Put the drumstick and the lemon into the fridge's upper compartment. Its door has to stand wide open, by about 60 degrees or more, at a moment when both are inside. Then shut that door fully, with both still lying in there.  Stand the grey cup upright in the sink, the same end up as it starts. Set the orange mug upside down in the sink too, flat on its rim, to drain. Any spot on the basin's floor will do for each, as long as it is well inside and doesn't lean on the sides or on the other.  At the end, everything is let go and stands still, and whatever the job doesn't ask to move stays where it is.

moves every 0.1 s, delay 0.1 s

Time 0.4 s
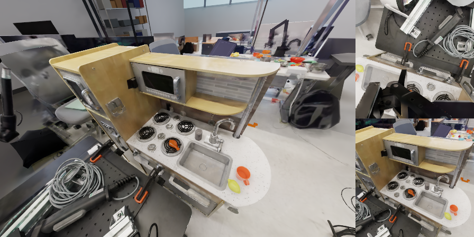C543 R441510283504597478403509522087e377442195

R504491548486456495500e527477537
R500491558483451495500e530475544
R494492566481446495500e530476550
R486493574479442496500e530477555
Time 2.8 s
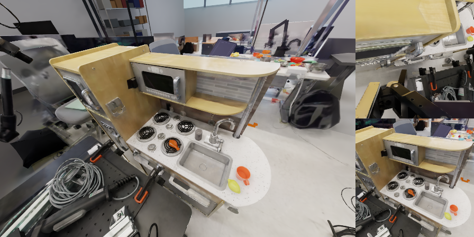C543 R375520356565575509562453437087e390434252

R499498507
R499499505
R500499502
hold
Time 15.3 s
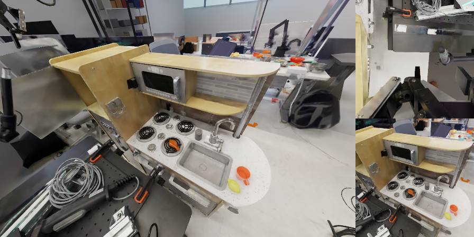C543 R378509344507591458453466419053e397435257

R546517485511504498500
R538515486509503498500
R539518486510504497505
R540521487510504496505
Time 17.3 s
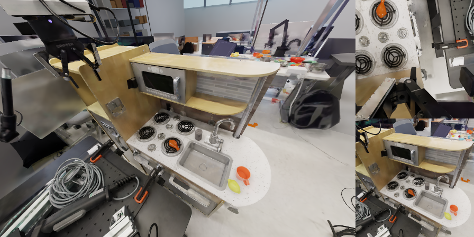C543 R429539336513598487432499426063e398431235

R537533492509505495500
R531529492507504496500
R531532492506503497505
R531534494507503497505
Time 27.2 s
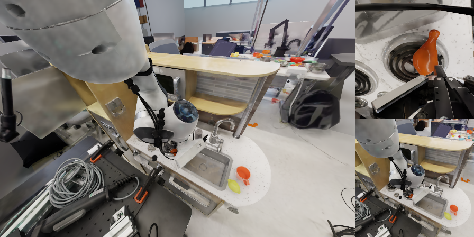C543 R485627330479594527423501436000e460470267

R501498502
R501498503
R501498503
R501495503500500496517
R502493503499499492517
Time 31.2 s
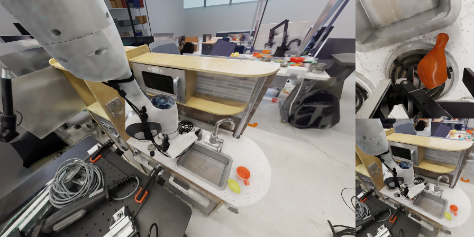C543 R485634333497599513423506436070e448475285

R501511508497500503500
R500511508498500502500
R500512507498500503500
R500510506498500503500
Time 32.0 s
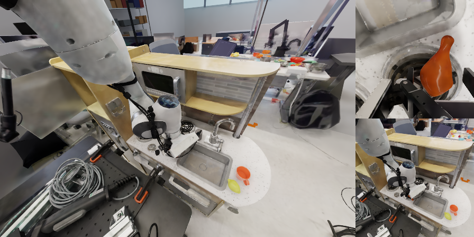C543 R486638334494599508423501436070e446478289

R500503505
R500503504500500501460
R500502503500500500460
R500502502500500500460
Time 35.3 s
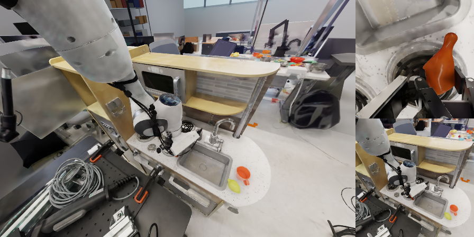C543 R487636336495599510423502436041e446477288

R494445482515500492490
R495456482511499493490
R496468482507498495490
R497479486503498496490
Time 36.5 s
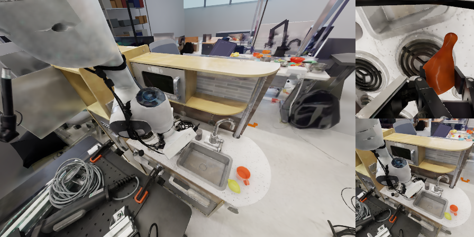C543 R485621332503597524424518437041e451465274

R500503501
R500503502
R500503502
R500503502
R500503502
R500503502
R500503502
R500503502
R499502503e501502501
R497500505501498501490e501501500
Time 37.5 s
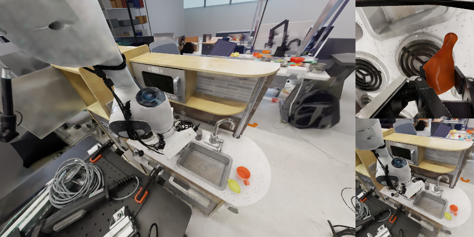C543 R485621331503597524424518437041e451465273

R494497509501495501490e501499498
R489493514502491501490e502497494
R484489518503487502490e503494490
R478485519504484503490e503492486
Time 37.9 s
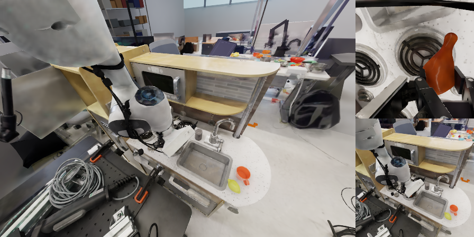C543 R483620334502597525428519433041e451465273

R473481519504481503490e502488483
R469475518504477502490e501485480
R465470516504474500490e499481477
R461465513504471499490e497478474
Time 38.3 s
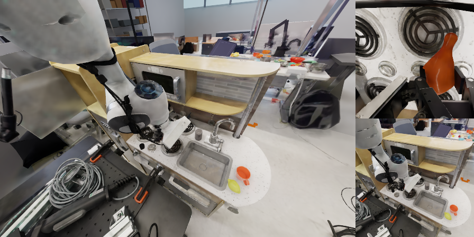C543 R475616343495595530441521422041e453464270

R458462509503469498490e494476472
R456460505503468497490e492474471
R455459500502467495490e490473471
R455460495501465493490e488473471
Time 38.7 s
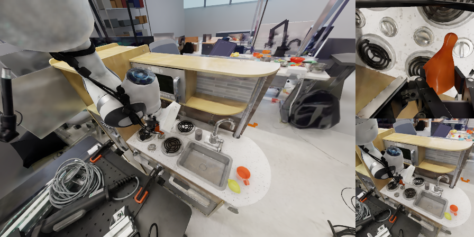C543 R464607350486593533469528409041e454460263

R456462489501464490490e486472471
R459465483500464488490e484473472
R462468478499464485490e481473472
R466472473498463483490e479473473
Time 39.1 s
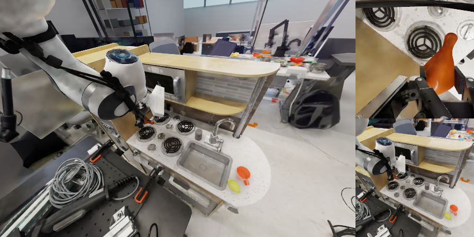C543 R450596352482593532507534406041e452455256

R471476468497464481490e477473475
R476480465496465479490e475474476
R482484462495466478490e474474478
R487488461495467476490e472475480
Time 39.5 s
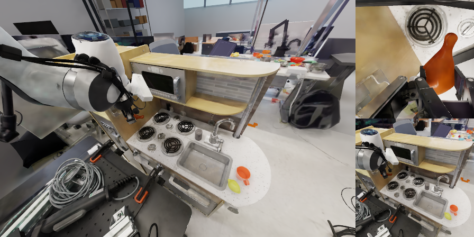C543 R440588348486595527548531418041e449450249

R492491460495468475490e471477483
R497494460495469475490e471478485
R501497461495471475490e471479487
R505499463495473475490e471481490
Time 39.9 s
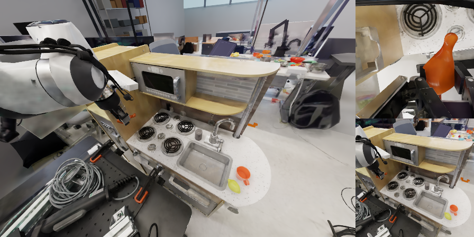C543 R436585340498597523578516440041e444445243

R507500465495475476490e472482492
R509501468495478478490e473484494
R510501471495481479490e474485496
R510502473495483481490e476487497
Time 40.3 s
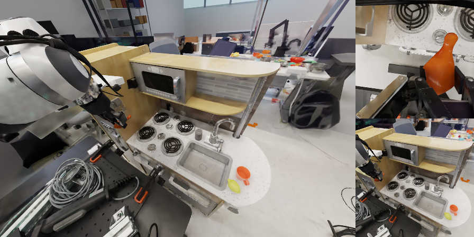C543 R436584333513597522593496463041e439441240

R510502476496485483490e478489499
R509502479497488486490e480490500
R508502482497491488490e483492500
R507503485498494491490e486494501
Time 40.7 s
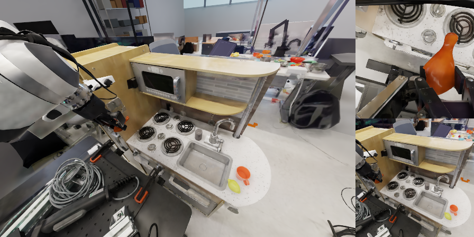C543 R438583329523595523596482479041e436439239

R506503488498497494490e489495502
R505503490499499496490
R505503491499500496490
R504503492499500497490
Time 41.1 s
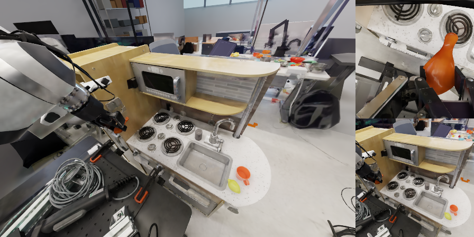C543 R439583328525594523596478484041e434438239

R504503492499501497490
R503502493
R502502495
R501501497
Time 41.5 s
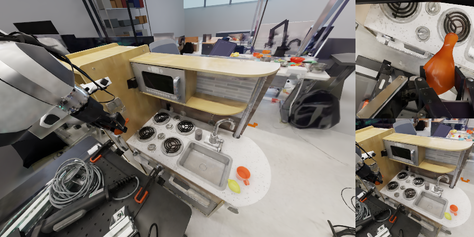C543 R439584326527594522596476484041e433438239

hold
hold
hold
hold
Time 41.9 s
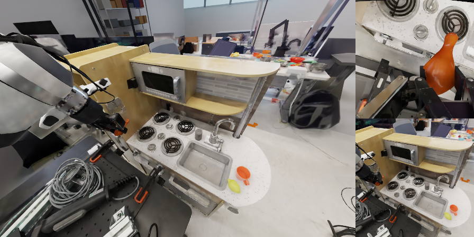C543 R440584325529593521595475483041e432438240

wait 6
R487501504501497501490
R475502506501494501490
R461504509501491502490
R451506510502489503490
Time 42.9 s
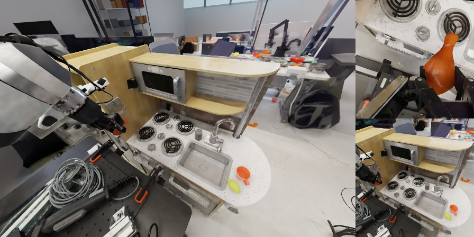C543 R437584326528593523596475486041e432438240

R449506511502489504490
R450507512503488505490
R452508513504488506490
R453509514505488506490
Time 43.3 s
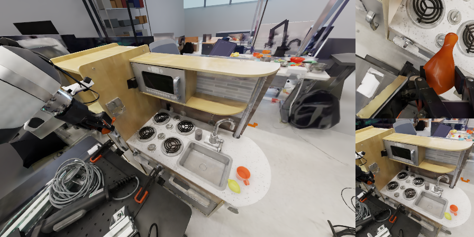C543 R423585330523593529597476497041e433439244

R452509518506488508490
R452508523507488509490
R453507525508488509490
R454507528509488510490
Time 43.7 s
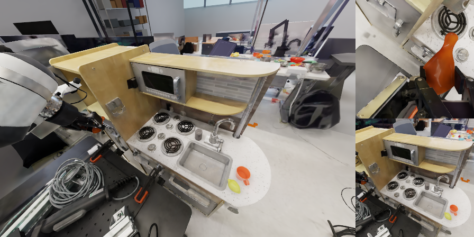C543 R409587334515592537598481509041e439443248

R454508530510488511490
R460508527509490511490
R460509529509490512490
R458509530510489513490
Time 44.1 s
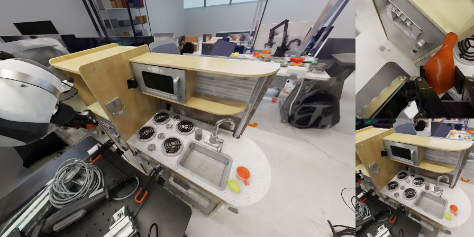C543 R397587341503588548597486519041e449451253

R465509525508491511490
R463510526508491512490
R460510527509490512490
R466509523507491510490
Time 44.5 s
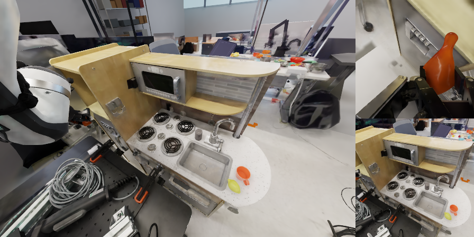C543 R388588348490582556596492529041e458462257

R464510526508491510490
R462510529509490511490
R465510528509491510490
R473511535508494509490
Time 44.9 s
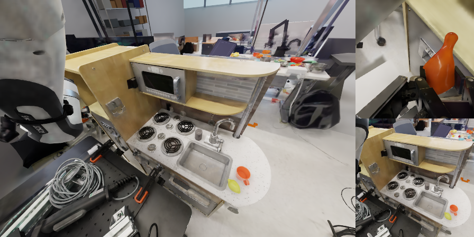C543 R379588356478575563593496537041e465474261

R481510541508497507490
R487509540506499506490e514558515
R498509541505503503490e510549512
R507509541504505500490
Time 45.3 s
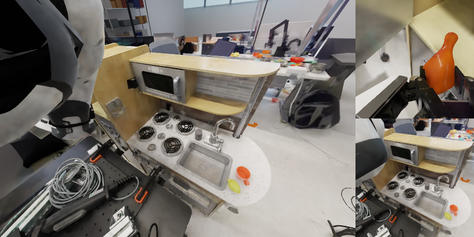C543 R376588367473567569592498538041e469486265

R506509530502504499490
R510507530502506498490
R514507532502508497490e502525508
R518507536502511498490e502528508
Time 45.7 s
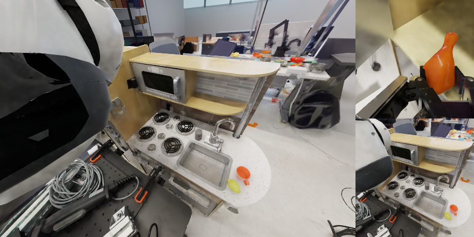C543 R380589376479565573595496531041e470493267

R520509537502513499490
R518512533502515501490
R516515529503516502490
R510515521503513503490
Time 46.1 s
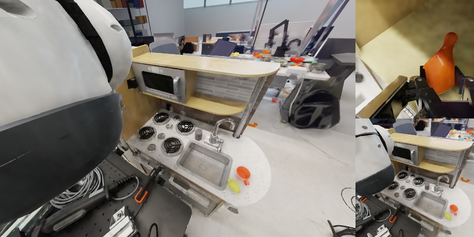C543 R389589387492563577598492516041e471499268

R505515516502511504490
R501513510501508504490
R500512507500506503490
R497510504500503502490e496505508
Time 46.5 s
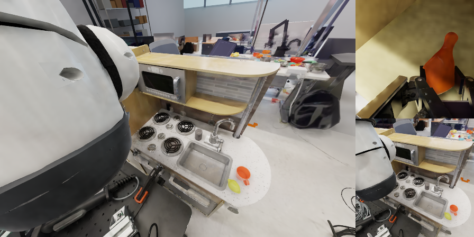C543 R393591391500560580600495504041e471504269

R496509503e495501508
R495508501
R495508500
R495508499499499499520
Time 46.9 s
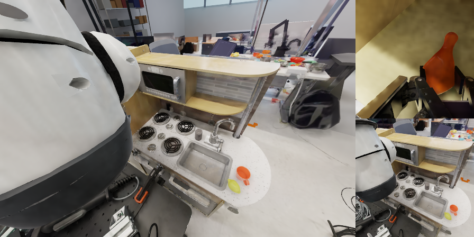C543 R393591392501559580600497502041e471506270

R496509499499499499520
R496508499499500499520
R498506500499500499513
R500503500
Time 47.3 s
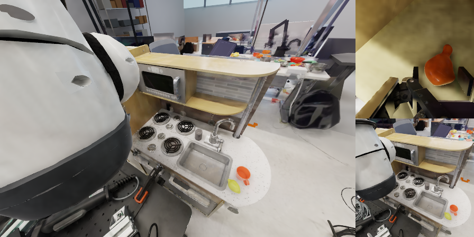C543 R392593392500560580600496502059e471506271

hold
R502499499
R502499499
R501499499
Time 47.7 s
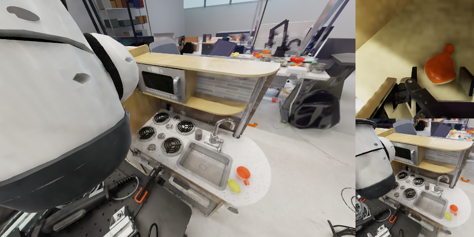C543 R391594392501560580600496502061e470506272

R501499499
R501499498
R501499498
R499499497499499500500
R496498496499497500500
R493498493498495500500
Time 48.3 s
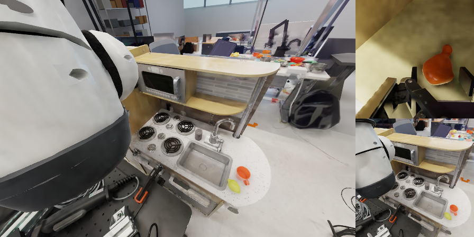C543 R392593393501560580600495502061e470505272

R490497491498493500500
R486496488496490499500
R484495485495487498500
R479495477495483498500
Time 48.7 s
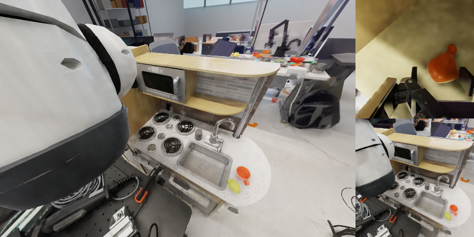C543 R390593391497561579600496507061e470503272

R474494471495481498500
R471496463495480499500
R471498458495481500500
R478499464496485500500
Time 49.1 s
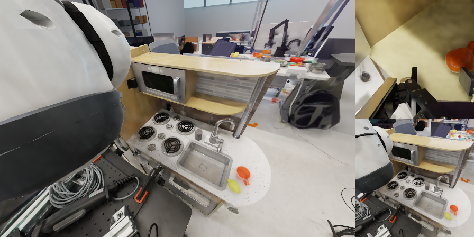C543 R382591384485564575597496523061e469499271

R481500461496486501500
R481501458496487502500e512504480
R483500460496488502500e513509479
R492499455494492501500
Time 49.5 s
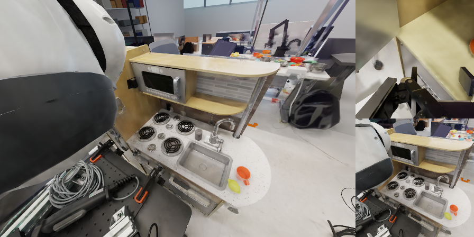C543 R375592374476566571594497535061e470495269

R500497452492495499500
R505495451492497498500
R518492454490502495500
R529489459489506493500
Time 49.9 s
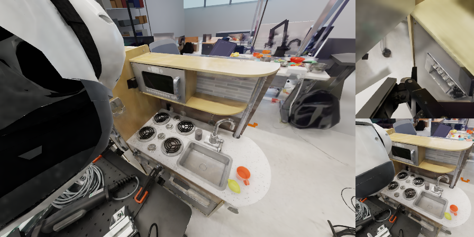C543 R375594362474572565593501537061e472493264

R531488467491507492500e496455471
R535487468491508490500
R537488467490509489500
R530489471491507491500
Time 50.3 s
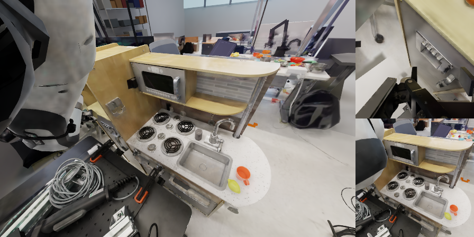C543 R384593353484580558596499528061e470481257

R532488470491508490500
R534489469490508490500
R531489472491507491500
R533489471491507491500
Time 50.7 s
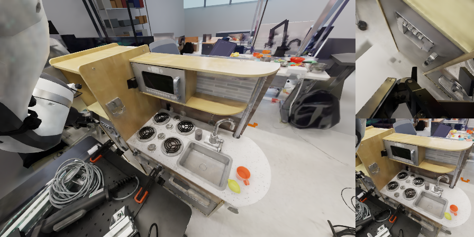C543 R394591345497586551598493517061e466469252

R536489470490508491500
R536489471490508491500
R538488472491508492500
R540488473493508492500
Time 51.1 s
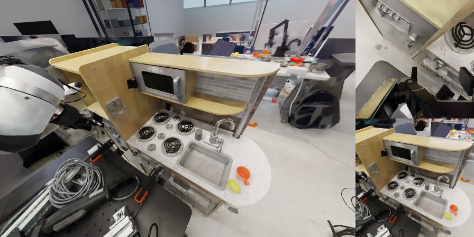C543 R405589338510590542599486505061e460459245

R541488473493508493500
R529490480495504495500
R530489482497504496500e484482474
R529489485498504497500e485485474
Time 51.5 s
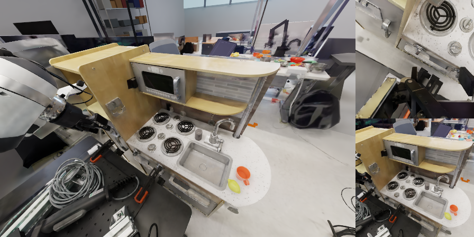C543 R417587331521591534598479495061e454452238

R530489487498504497500
R526489489499503498500
R515491493
R510491495500499501500
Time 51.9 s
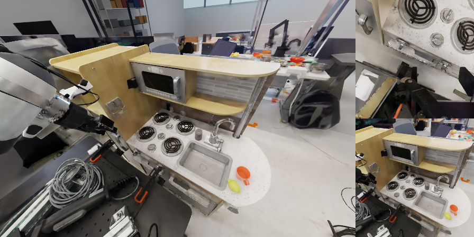C543 R427585327529591531596474488061e450448233

R508491497500499501500
R507491499
R507491500501498502500
R505492500501498502500
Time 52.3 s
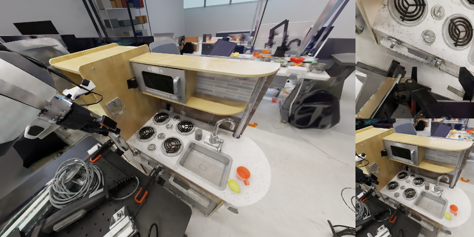C543 R432585325531590530595472484061e448446230

R504492501501498502500e496498487
R503491502501497502500e495497488
R503491502501497502500
R501492502501497502500
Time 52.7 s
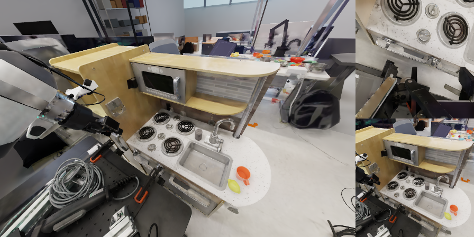C543 R435584324533590529594471482061e447446229

R499493503501496503500
R496493504501496503500
R494493505501496503500
R494493505501495503500
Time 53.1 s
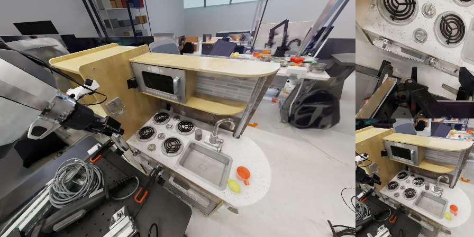C543 R437584323534590529594471481061e446445228

R494494505501495503500
R495495503501496503500
R497497502500497502500
R497498501
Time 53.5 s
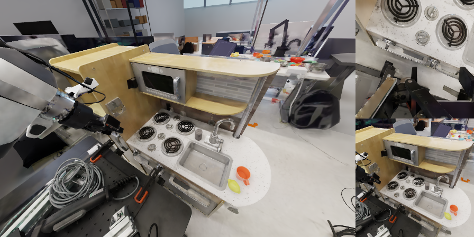C543 R436583324531590531595473484061e446445227

R497499502
R497499502
R498500501
hold
